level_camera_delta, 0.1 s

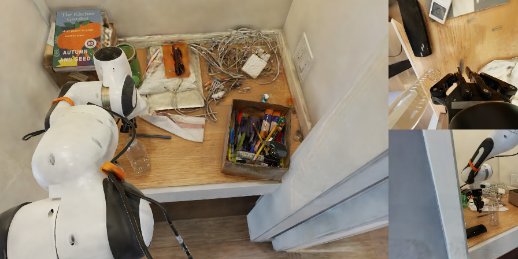R -215 890 462, 0 100 -9, 9 9 99, 23. Camera 943, 0 89 46, 100 0 0

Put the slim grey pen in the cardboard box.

R500501500500500500499
